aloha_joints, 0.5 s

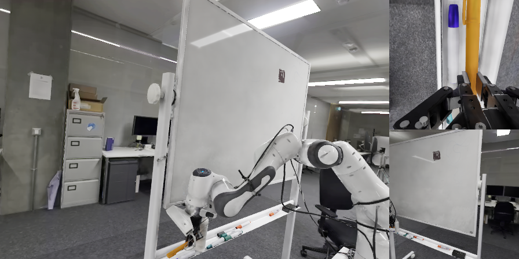R joints 41 41 9 -89 -26 131 153, 507 509 49, 22 -10 -97, 98 5 22, 13. Camera -123 1055 577, 78 -63 -5, -62 -78 12
[0.720, 0.714, 0.154, -1.554, -0.456, 2.295, 2.673, 0.15]

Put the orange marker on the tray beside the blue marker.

[0.735, 0.746, 0.127, -1.550, -0.432, 2.333, 2.633, 0.00]
